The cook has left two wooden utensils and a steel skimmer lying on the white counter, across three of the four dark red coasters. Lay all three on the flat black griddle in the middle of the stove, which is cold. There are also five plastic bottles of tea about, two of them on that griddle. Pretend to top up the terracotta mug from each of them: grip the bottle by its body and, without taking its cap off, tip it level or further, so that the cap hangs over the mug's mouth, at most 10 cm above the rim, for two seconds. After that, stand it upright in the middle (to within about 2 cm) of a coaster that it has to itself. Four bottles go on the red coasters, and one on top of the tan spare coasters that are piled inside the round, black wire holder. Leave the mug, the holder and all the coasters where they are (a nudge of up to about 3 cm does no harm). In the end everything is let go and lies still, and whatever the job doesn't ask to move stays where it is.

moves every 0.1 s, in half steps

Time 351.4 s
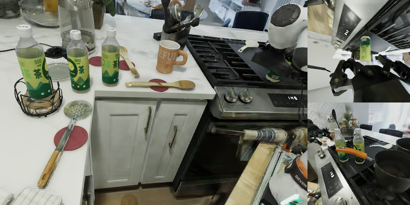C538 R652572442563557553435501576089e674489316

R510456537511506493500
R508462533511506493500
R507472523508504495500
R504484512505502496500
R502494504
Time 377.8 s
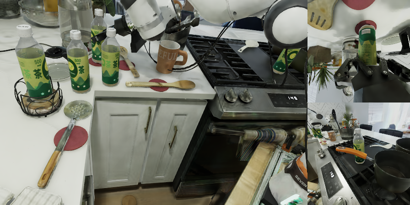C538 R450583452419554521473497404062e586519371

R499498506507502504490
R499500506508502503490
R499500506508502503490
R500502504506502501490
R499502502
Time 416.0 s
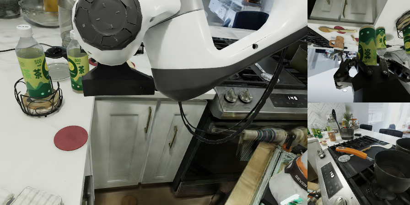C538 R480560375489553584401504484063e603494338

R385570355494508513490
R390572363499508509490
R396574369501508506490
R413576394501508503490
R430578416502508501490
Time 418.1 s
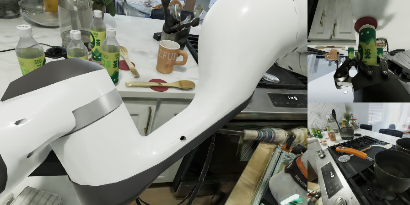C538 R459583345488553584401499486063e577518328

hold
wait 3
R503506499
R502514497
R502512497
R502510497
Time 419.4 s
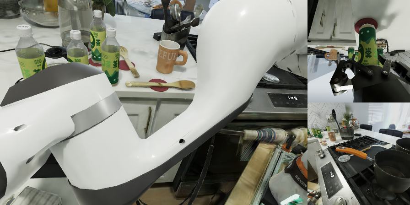C538 R459584345488552584401500486088e576519328

hold
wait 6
R507484469
R509464440
R513452423
R510446419
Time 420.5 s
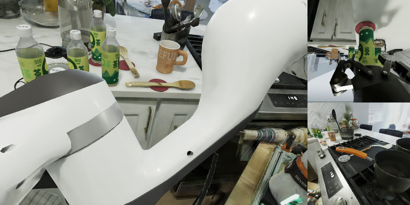C538 R460581338488551585401500486088e577518325

R532448430492500497500
R551454445488496493500
R584462472482492487462
R614468495481488481462
R634472527476484478464
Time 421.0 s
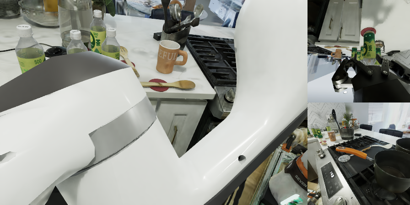C538 R471575328489557581401503485071e584510324

R645474551474480477475
R634474584473480479484
R623474605472484480495
R602478642470488484500
R585480666466492486500
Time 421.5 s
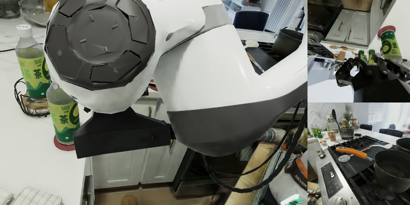C538 R490571346493572569403512479050e605492334

R566484681464492489500
R554486682464492494500
R547488673465492499500
R545488662468490501500
R546486656472488504500
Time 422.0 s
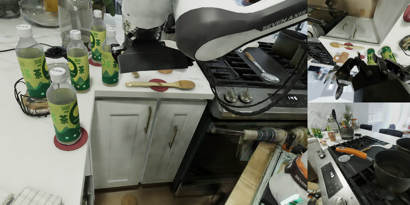C538 R500570384497586552403511477050e619486340

R547484652476486504500
R546484653481486507500
R542486656486484508500
R521506648482484506500
R501524642478484505500
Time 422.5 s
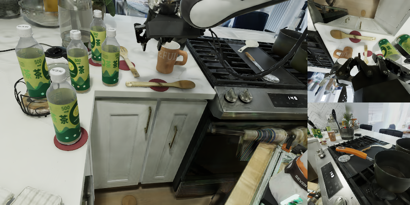C538 R510570416494591540404506473050e622486346

R463556635471484501500
R427580636463484498500
R397596631461484495500
R385606628458486492500
R382602617460488492500
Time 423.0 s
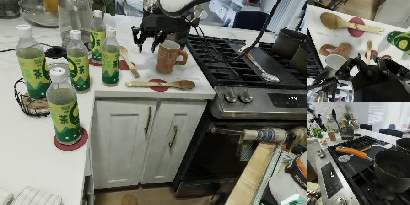C538 R504585439497598519406503467050e607497363

R385594609462490493500
R399574590468490494500
R407548581475492499500
R417508569484494507500
R421472562492494514500
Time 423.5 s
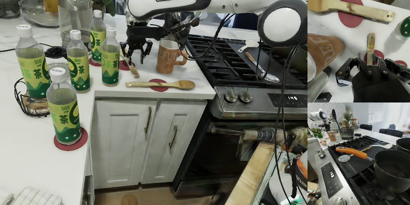C538 R495605450507600501407507464050e589524380

R437446543497496517500
R461458521497496512500
R475480510496496510500
R483492504496494507500
R486498503497494505500
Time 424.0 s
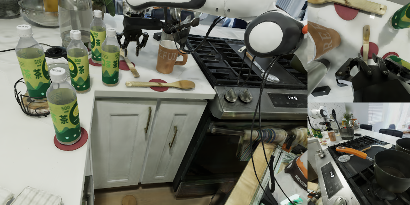C538 R490600454503600501407503464050e586532382

R489498503497496505500
R491496504497496505500
R495494504
R498494503
R500496504
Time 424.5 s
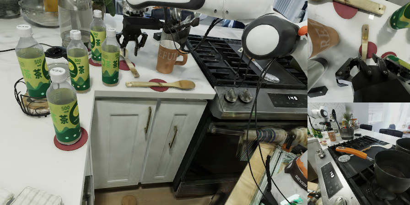C538 R488599454501600500408501462050e585534383

R501498503
hold
hold
hold
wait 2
R503540495
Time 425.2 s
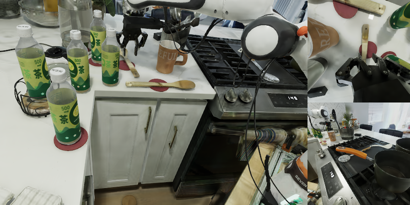C538 R488600454500600500408500462050e585535383

R505580492500496500500
R505586492
R506574494
R507540497
R504512500
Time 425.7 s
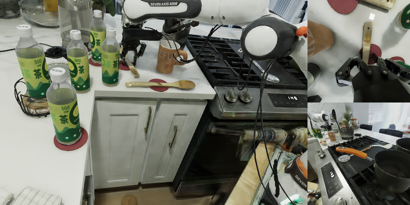C538 R488611453501600499408501460050e585535383

R504506500
R504506500
R504506500503500502460
R504506500503500502460
R507508497503500499460
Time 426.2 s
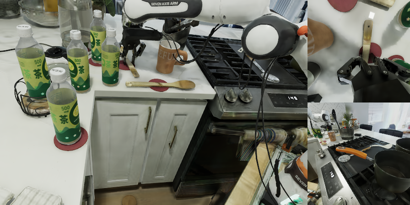C538 R488610454499600500408499461033e586534383

R508510491499500497462
R507512488499500497472
R507512488498500496475
R507512488498500496475
R507512488498500496475
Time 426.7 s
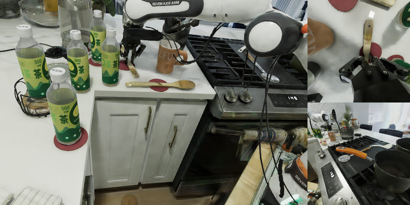C538 R488610454499600501408499461025e586532383

R506512490
R506512490
R506512490
R508512491
R508478491
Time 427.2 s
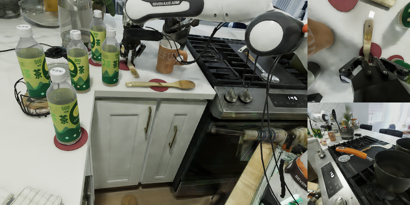C538 R488610454498600501408499460025e587532383

R508444491
R507414493
R503386495
R499392497
R496408500
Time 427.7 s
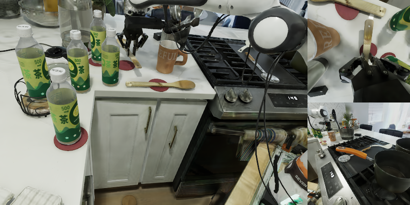C538 R489597453500600500408500461025e587529382

R494446501
R495476504
R495492504
R495498504
R495498504
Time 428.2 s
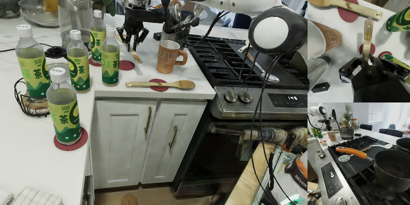C538 R489593453500600500408500461025e587529382

R494496506
R494494506
R492490509
R490482513
R489472514504500505490
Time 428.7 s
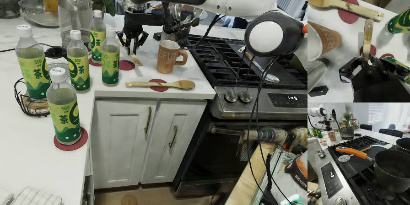C538 R490596452502600498408501460025e586532382

R490468515504500505490
R493470512
R496482507
R498494503
hold
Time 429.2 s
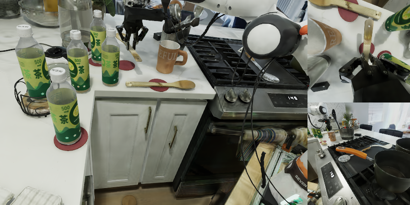C538 R488591453500600500408500460025e585533382

R500506500
R502504501
hold
hold
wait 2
R509486482502508501490
